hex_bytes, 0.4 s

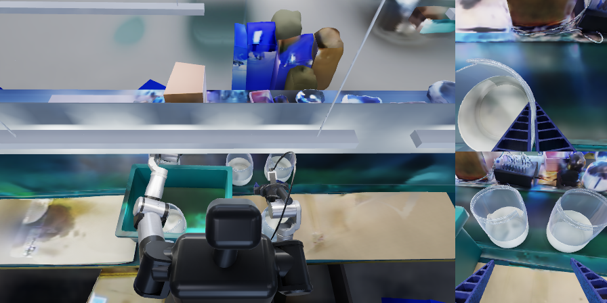R 218 1177 622, -13 57 81, 99 -1 17, 103. L -270 1207 831, -2 77 64, 100 -2 6, 7. Camera 1416, 1 82 57, 100 -2 0

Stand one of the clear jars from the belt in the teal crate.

800800800800800800000B248284567EF800815FFF
